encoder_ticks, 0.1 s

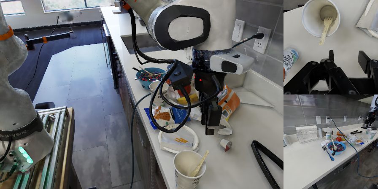R joints -14 12 -4 -123 -13 138 8, 546 -201 191, 1 -18 -98, 29 94 -17, 47. Camera 300 -542 560, 16 82 -55, 97 -22 -5
1894,2186,2004,654,1905,3620,2136,47

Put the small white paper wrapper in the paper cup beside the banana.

1934,2252,1990,702,1832,3639,2339,46
